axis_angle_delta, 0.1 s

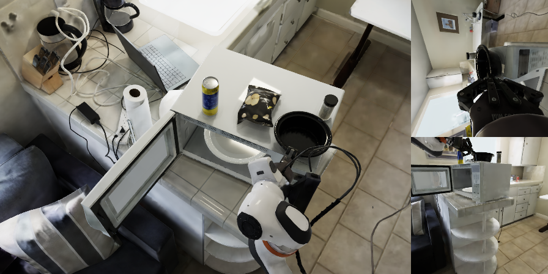R 675 -93 376, 89 -28 -37, -35 10 -93, 2. Camera 79 33 1322, 52 13 -84, 24 -97 0

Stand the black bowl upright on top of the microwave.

position: 0.5 -0.8 -0.6; rotation: 0.78 0.42 -0.47 0.8; gripper: 0.0
